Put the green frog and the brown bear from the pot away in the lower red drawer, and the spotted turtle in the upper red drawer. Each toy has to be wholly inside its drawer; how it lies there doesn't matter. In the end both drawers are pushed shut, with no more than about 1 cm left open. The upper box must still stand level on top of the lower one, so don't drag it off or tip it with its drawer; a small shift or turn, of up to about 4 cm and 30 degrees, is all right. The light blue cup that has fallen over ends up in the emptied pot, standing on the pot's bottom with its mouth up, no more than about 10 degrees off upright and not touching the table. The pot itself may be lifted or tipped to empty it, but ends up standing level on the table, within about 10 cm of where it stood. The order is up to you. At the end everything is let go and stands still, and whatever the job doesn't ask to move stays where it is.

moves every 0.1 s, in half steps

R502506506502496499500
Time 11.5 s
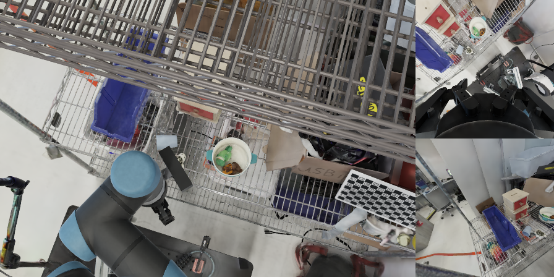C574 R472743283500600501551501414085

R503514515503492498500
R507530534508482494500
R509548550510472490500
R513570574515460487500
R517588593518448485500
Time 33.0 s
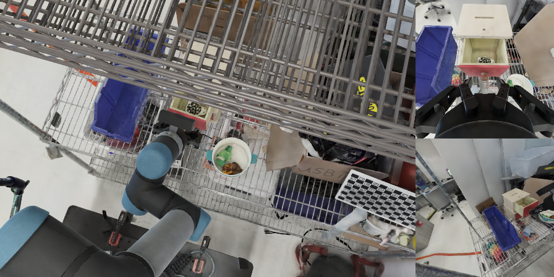C574 R486798342520582553594500466062

R531534593
R534522603
R536514609
R537510611
R532508597
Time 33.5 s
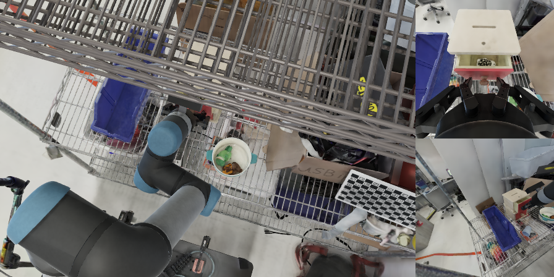C574 R491801358520582554594500465062

R526508582
R516506557
R508506536
R501508519
R499508508
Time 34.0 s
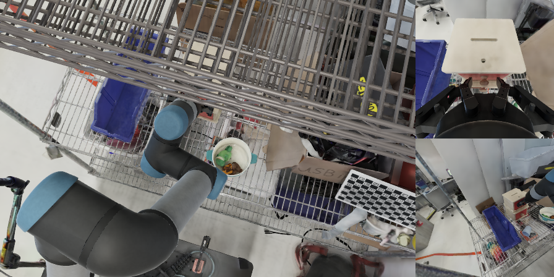C574 R494801366520582554594500465062

R496508505
R496506501
R497506500
R497504500
hold
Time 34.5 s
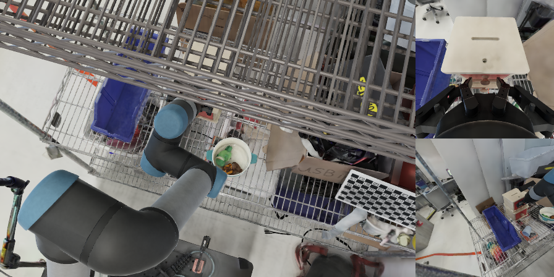C574 R494802367520582553594500466062

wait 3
R496494488
R493492476
R481494452498508504500
R469494431496516508500
R458510427489536515500
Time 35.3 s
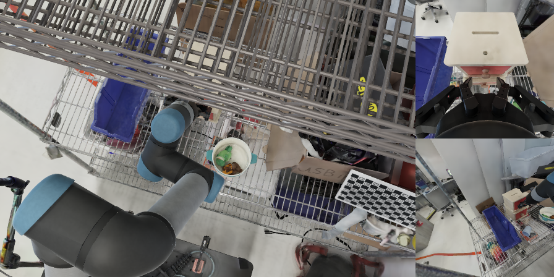C574 R492802362520583552593501463062

R450526430483554524500
R441544434474574533500
R436556437469586539500
R430562439467596543500
R429566440465600544500
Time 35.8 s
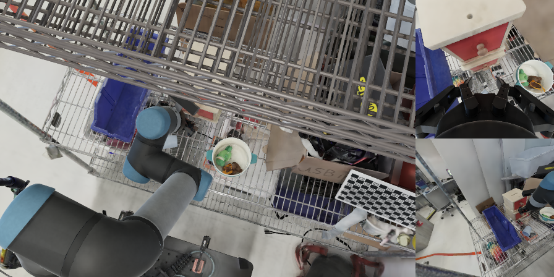C574 R483809352520593532572509431062

R427566441465602544500
R427566441463602545500
R431562448466594541500
R438558453469586539500
R450546464475568530500
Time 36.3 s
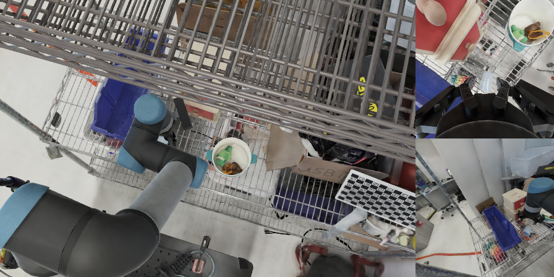C574 R472819343508599508527505404062

R460534472480552524500
R475522481489534515500
R485512489492520510500
R492506496496510505500
R496502498
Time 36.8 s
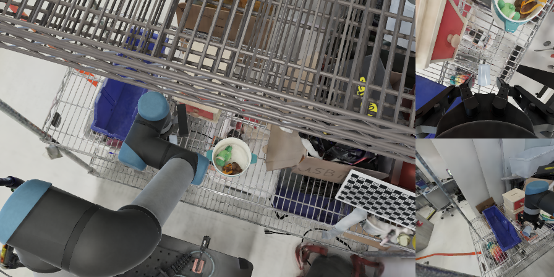C574 R468822340500600500509500400062

hold
hold
hold
R501510502
R500520500
R498542501
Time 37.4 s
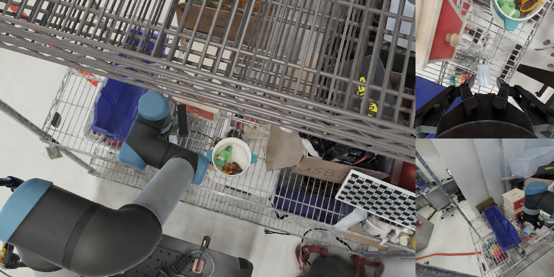C574 R468823340500600500509500400062

R498560501500498500500
R497572500
R497580500
R496572498
R496564498
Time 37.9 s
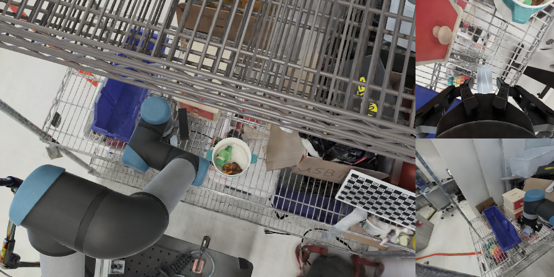C574 R468833341500600500509500400062

R496546498
R496530498
R498516497
R498508497
R498504497
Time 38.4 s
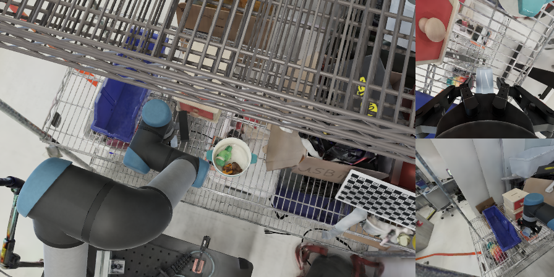C574 R468838341500600500509500400062

hold
hold
hold
hold
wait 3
R501498502500500500460
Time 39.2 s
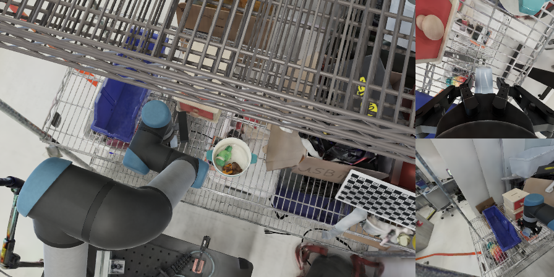C574 R468838340500600500510500400062

R501498502500500500460
R501498502500500500460
hold
R501486502502500499460
R503474500502500499460
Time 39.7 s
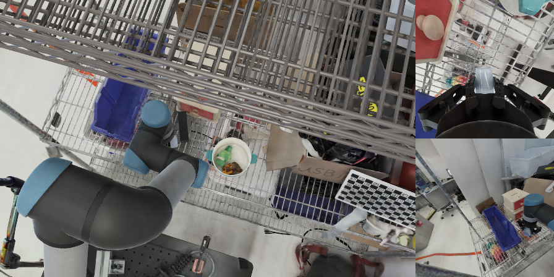C574 R468838340500600500510500400042

R517468486502498499460
R528464470500494500460
R551472444500492500490
R571482423500488500490
R574492418500488500490
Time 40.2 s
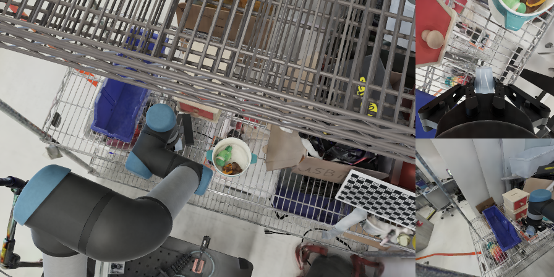C574 R473834335500600500513500401042

R574502418500488500490
R558514437500490500490
R544524454500494500490
R528528470
R517532483
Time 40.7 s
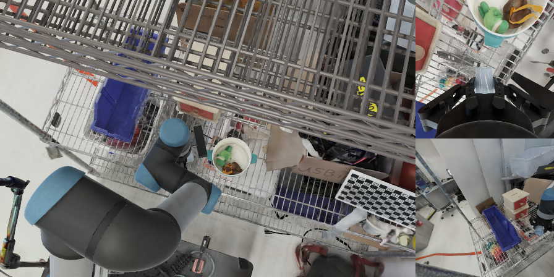C574 R481835327500600500518500402042

R509526489
R505520494
R504512495
R502508496
R502506496
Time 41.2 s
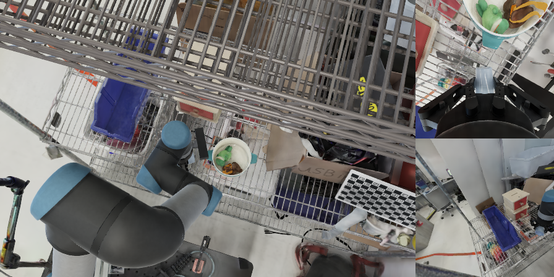C574 R482838326500600500518500402042

R502504496
R502504496
R502504496
hold
hold
hold
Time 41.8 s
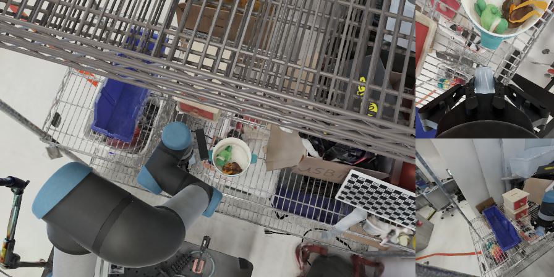C574 R482838325500600500518500402042

hold
hold
R497500500500500500516
R497498500500500500516
R497486500500500500516
R497474500500500500516
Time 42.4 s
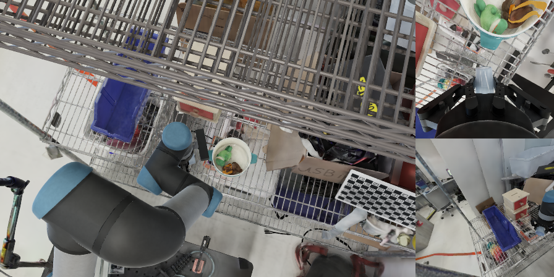C574 R482838325500600500518500402051

R499442506502496499515
R501414509502492496500
R506414530511476488500
R511420546518460480500
R518440571525438470500
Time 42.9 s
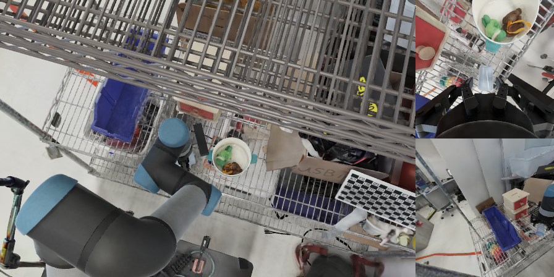C574 R483829327503600503526502403058

R522454590534422461500
R525466602538408456500
R524472610541402451500
R525476615543398450500
R525478615544396447500
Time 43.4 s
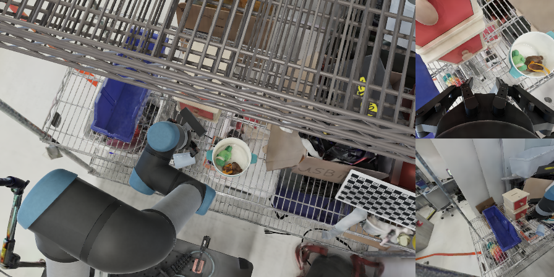C574 R487824342518594527567508427058

R523486609540404452500
R520494601536414457500
R521514588527436466500
R519530579520454476500
R519538565513472484500
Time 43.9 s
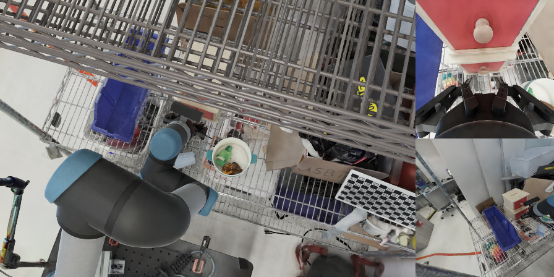C574 R490825356520584550592502460058

R516542555509484491500
R512532538504492495500
R508520526
R504508517
R502502510
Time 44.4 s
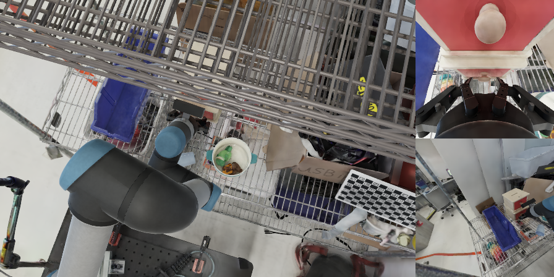C574 R492830361520582553594500465058

R501498509
R499496506
R498496504
R497496502
hold
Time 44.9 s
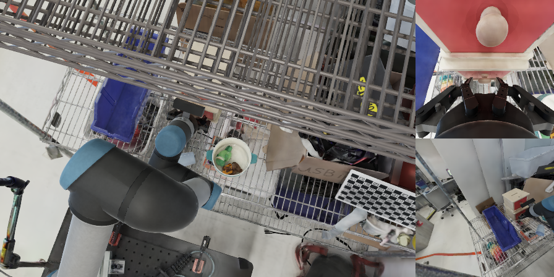C574 R492830362520582553594500465058

hold
hold
hold
R502498499500500500460
R502498499500500500460
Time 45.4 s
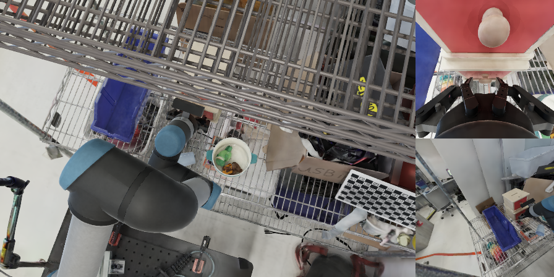C574 R491830362520582553594500465058

R502500499500500500460
hold
R496500483500500500460
R491500470500500500470
R481502442500500500470
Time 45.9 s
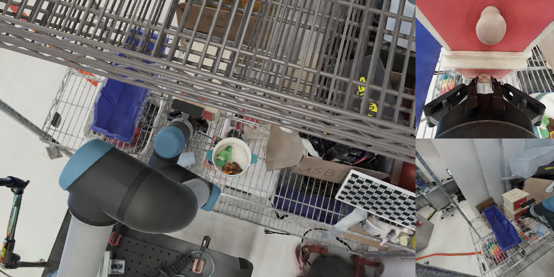C574 R491830361520582553594500465030

R472502419501500502470
R464502401
R460500388
R465500398
R468500410
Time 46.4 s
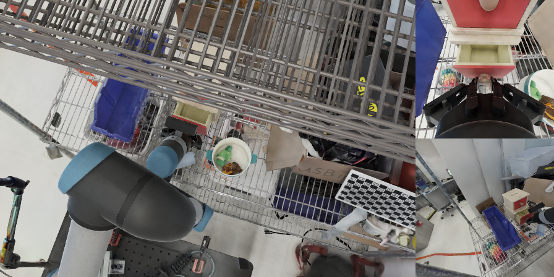C574 R486830347520582554594500466030

R479500436
R487500460
R494500477
R498502490
R501502494
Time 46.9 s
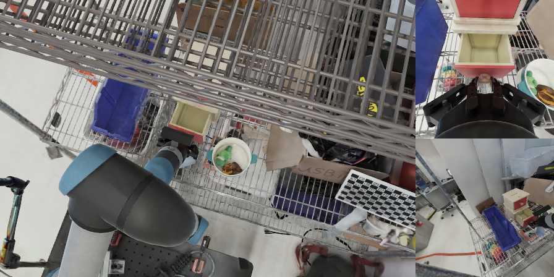C574 R483830340519582554594500466030

hold
hold
hold
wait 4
R500500500499500498514
R500500500499500498510
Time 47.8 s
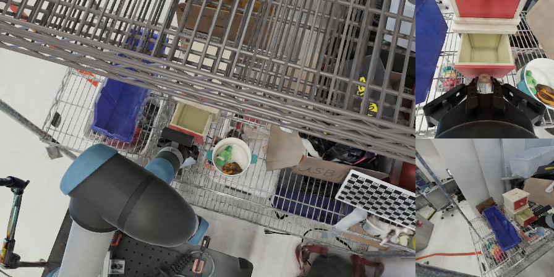C574 R484830340520582554594500465030

R498490494499500498510
R494480487500500500510
R503460473496500505507
R514444461494498512500
R540448460486498522500
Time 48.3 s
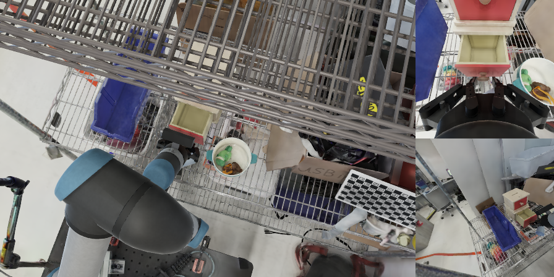C574 R484826337518583552594501465040

R564456459480498531500
R594466463473496541500
R617472464469496549500
R632474465465496554500
R639474465463496558500
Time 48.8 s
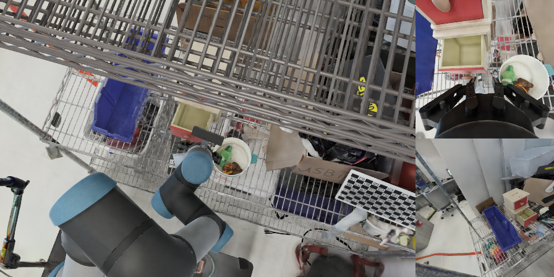C574 R499823332499592539592516465040

R633474467465498554500
R623474470468498552500
R598476475474498540500
R577478480480498531500
R550484487488498521500
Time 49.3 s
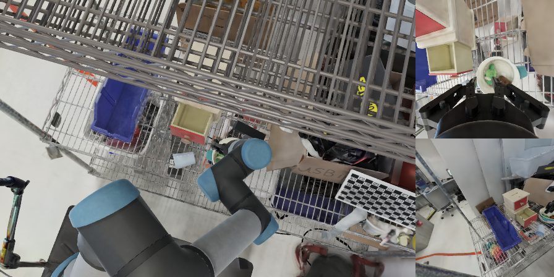C574 R516820328476594524587532462040

R530490494492498513500
R515494497497500507500
R507496500
hold
hold
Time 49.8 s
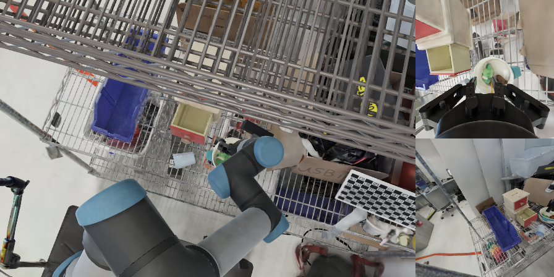C574 R519819327472593522586535462040

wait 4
R500510500502492496500
R500520500505484494500
R501546502511472488500
R501568502515462482500
R496582505511468485500
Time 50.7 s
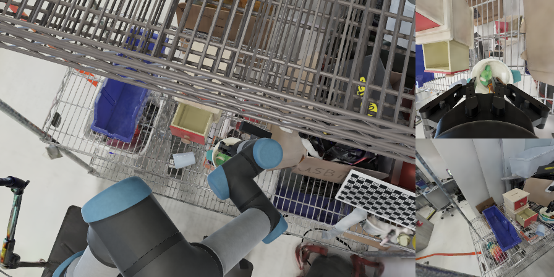C574 R519823327474594523590532472040

R490590507508476490500
R485584510504486495500
R481576511502492496500
R484554509
R487536506
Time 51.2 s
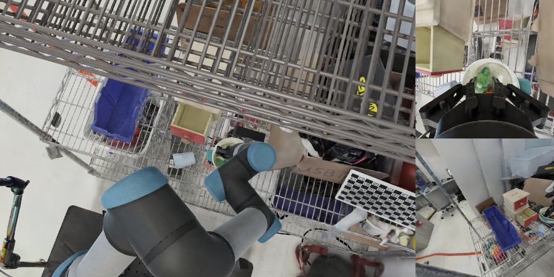C574 R518834329475594524593530480040

R490522502
R491512501
R493508500
R494504499
R497502500
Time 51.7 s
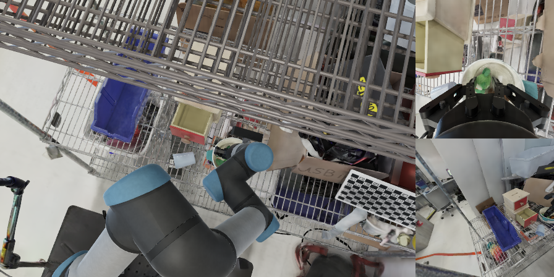C574 R517837329475594524594529481040

hold
hold
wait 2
R500498500498500501460
R500498500498500501460
R500498500500500500460
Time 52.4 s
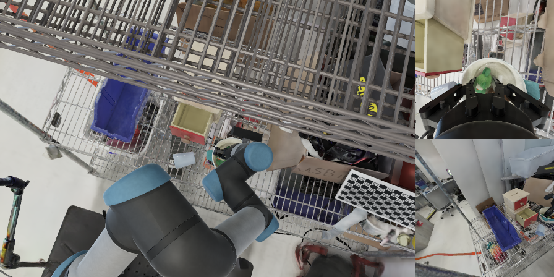C574 R517837329475594523593530480034

hold
R506486498500500500472
R509474496500500500472
R513442491500500500472
R516414488
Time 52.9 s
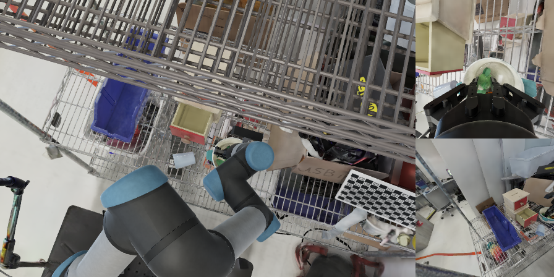C574 R517834328475594523593530480028

R509394496502504496490
R502384503501508492490
R485392523503520480490
R468404537505532472490
R449414556504544460490
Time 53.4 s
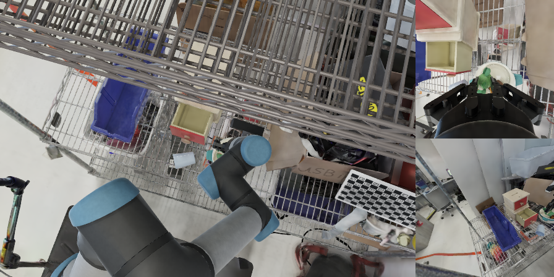C574 R516819330483595525594524474028

R436418569505552452490
R426426579506560447490
R419432586508564443490
R416444589509566440490
R414456590511568439490
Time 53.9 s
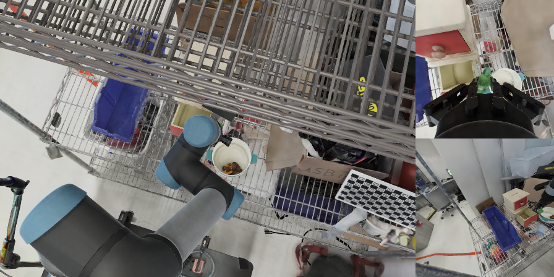C574 R506809342517595526585499447028

R420468584510564441490
R426478579511558446490
R440486564509546457490
R452490551509536467490
R469494532505524479490
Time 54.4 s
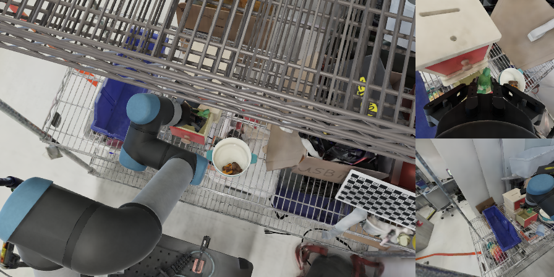C574 R496805353548586521564483425028

R481498521504514488490
R490500510503508493490
R495502506
hold
hold
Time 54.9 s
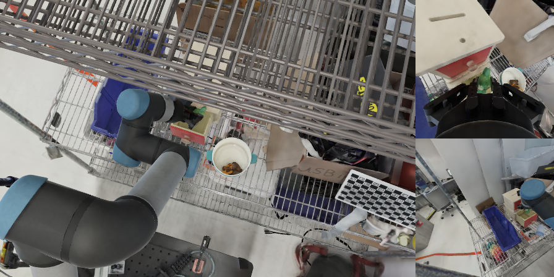C574 R494805354552583519559481422028

hold
hold
R500512500
R502522499
R502550499
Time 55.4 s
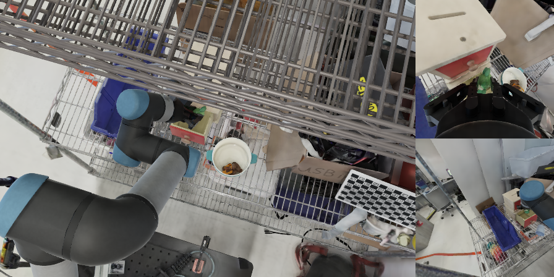C574 R494806355552583520559481422028

R502574499
R500586497
R500590497
R500580497
R502568499
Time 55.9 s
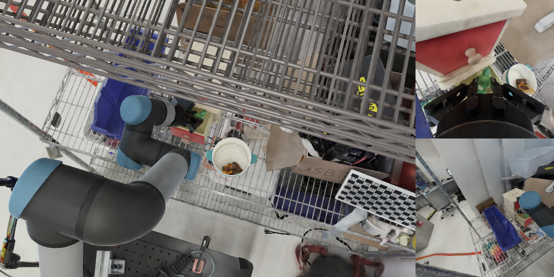C574 R494818355552583520559481422028

R502548499
R502530499
R502516499
R502508499
hold
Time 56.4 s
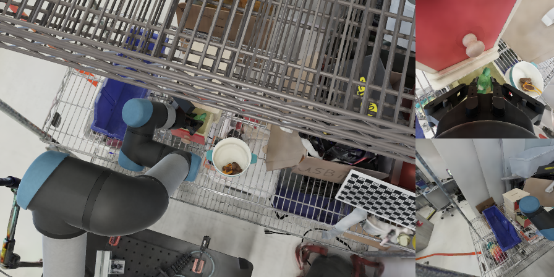C574 R494822355552583520559481422028

hold
hold
hold
R499498498498500501515
R499498498498500501515
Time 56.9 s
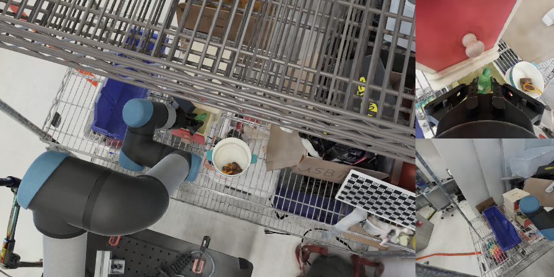C574 R494823355552583519559481422028

R499486498498500501515
R499472498500500500515
R499446498500500500512
R500422497
R508422487498506504500
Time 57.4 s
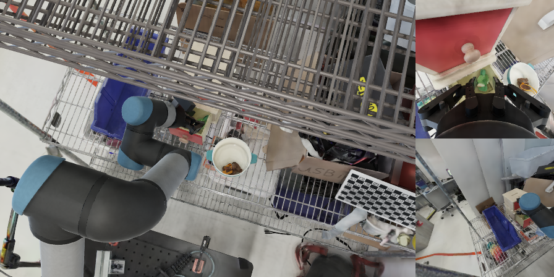C574 R494818355552584519559481422042

R517426476495514506500
R533446457489526515500
R547462442483538522500
R563476423479550529500
R574486411474560536500
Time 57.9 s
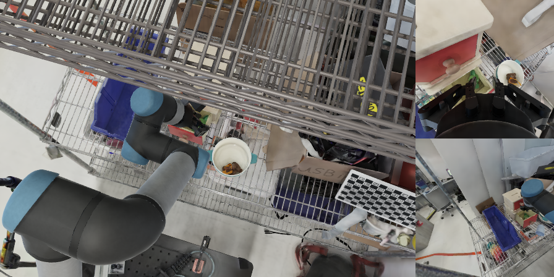C574 R499811348546589505549480416042

R582500401472566540500
R586512396470570541500
R587526395470572541500
R586538396470572541500
R580544405472566537500
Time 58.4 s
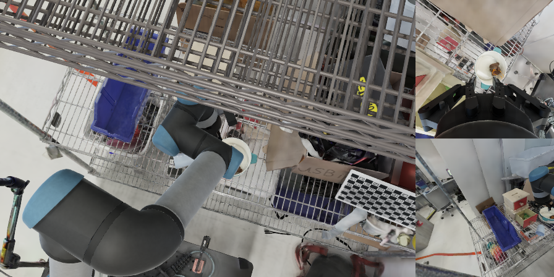C574 R512815332523595478522473406042

R571546413473560534500
R558538432480546527500
R544532447483536522500
R529520468489524512500
R516512481493514507500
